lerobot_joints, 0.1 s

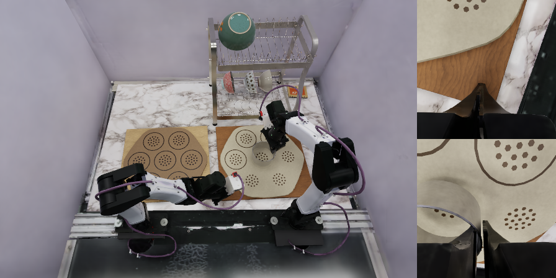R joints 13 96 64 -46 3 -11, 296 -246 70, 19 1 -98, 39 -92 7, 5. L joints -72 91 31 19 0 0, 112 -38 31, 23 -73 -65, -95 -30 0, 0. Camera -165 40 972, 50 0 -87, -1 -100 0
{"right_j1.pos": 12.9, "right_j2.pos": 96.1, "right_j3.pos": 64.1, "right_j4.pos": -45.9, "right_j5.pos": 2.7, "right_j6.pos": -10.6, "right_grip.pos": 6, "left_j1.pos": -72.2, "left_j2.pos": 90.7, "left_j3.pos": 31.0, "left_j4.pos": 19.1, "left_j5.pos": 0.3, "left_j6.pos": 0.3, "left_grip.pos": 0}

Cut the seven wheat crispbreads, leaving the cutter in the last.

{"right_j1.pos": 12.5, "right_j2.pos": 97.7, "right_j3.pos": 60.9, "right_j4.pos": -40.5, "right_j5.pos": 1.8, "right_j6.pos": -13.5, "right_grip.pos": 0, "left_j1.pos": -72.2, "left_j2.pos": 91.9, "left_j3.pos": 29.7, "left_j4.pos": 16.3, "left_j5.pos": 0.3, "left_j6.pos": 0.3, "left_grip.pos": 0}
